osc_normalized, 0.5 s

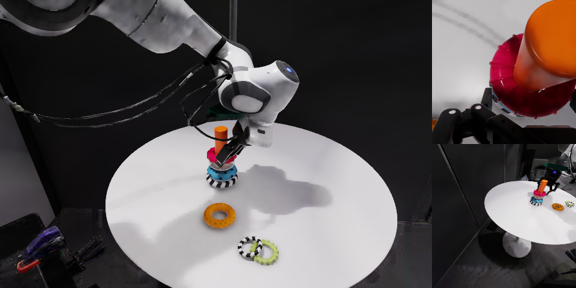R 685 -3 91, -6 50 -87, 99 13 1, 88. Camera 175 -494 537, 60 64 -48, 72 -69 -2

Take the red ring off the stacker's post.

[-0.005, -0.001, 0.010, 0.000, -0.002, 0.000, -0.82]
